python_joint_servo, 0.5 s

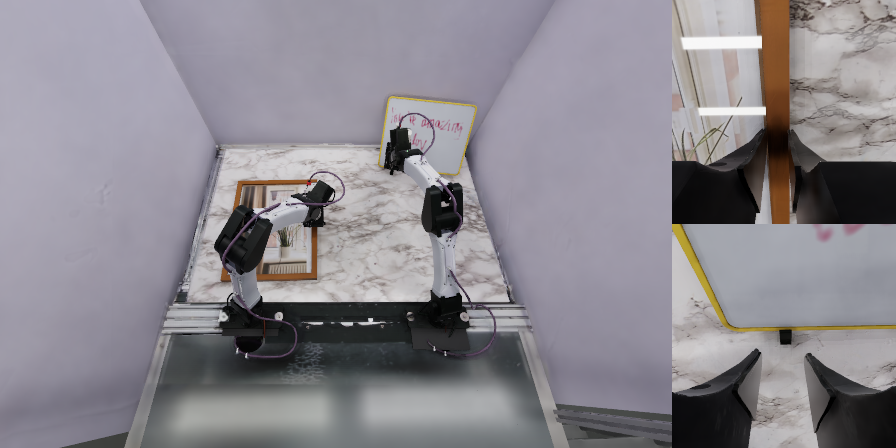R joints 13 136 116 -25 14 14, 599 -209 76, 72 -10 -69, -14 -99 -1, 41. L joints -34 106 67 -27 -16 -32, 346 111 32, 50 2 -87, 2 -100 0, 20. Camera -187 38 959, 49 -1 -87, 0 -100 1
right.servo_j([0.222, 2.377, 2.030, -0.440, 0.252, 0.246])
right.gripper.move(0.041)
left.servo_j([-0.599, 1.843, 1.172, -0.463, -0.287, -0.563])
left.gripper.move(0.020)

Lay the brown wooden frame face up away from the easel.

right.servo_j([0.210, 2.462, 2.011, -0.344, 0.221, 0.225])
right.gripper.move(0.032)
left.servo_j([-0.602, 1.848, 1.175, -0.469, -0.292, -0.575])
left.gripper.move(0.035)
